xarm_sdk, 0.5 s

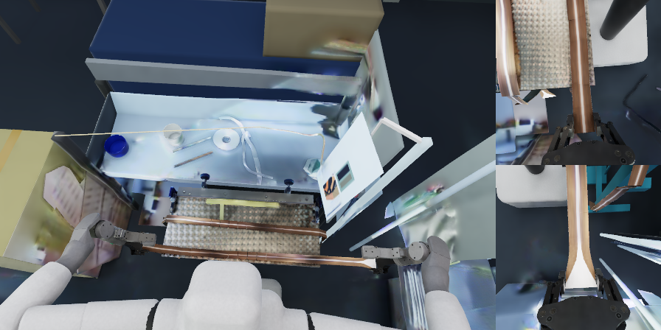R 244 -515 55, 0 30 -96, 100 1 0, 47. L 240 384 46, 0 -36 -93, -100 0 0, 31. Camera 36 -34 1229, 46 3 -89, 7 -100 1
right.set_servo_cartesian([243.8, -515.2, 55.0, 179.7, -17.2, 90.7])
right.set_gripper_position(549)
left.set_servo_cartesian([239.7, 384.0, 46.0, 179.9, -20.9, -90.1])
left.set_gripper_position(369)

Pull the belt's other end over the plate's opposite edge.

right.set_servo_cartesian([243.7, -535.7, 42.6, 179.7, -16.6, 90.2])
right.set_gripper_position(423)
left.set_servo_cartesian([241.2, 368.8, 34.9, 180.4, -22.2, -90.2])
left.set_gripper_position(241)
